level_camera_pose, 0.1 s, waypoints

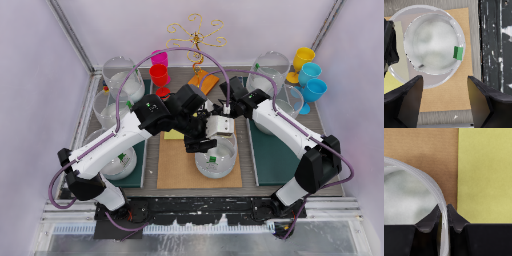R 49 771 437, -70 72 2, -2 -6 100, 8. L 29 657 321, 66 75 1, -8 8 -99, 54. Camera 955, -2 87 49, 100 2 0
R512693359430572502498494600008 L507664330566575501492508401054

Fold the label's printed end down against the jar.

R530680358432573509507494600000 L490659333562578500500499400054
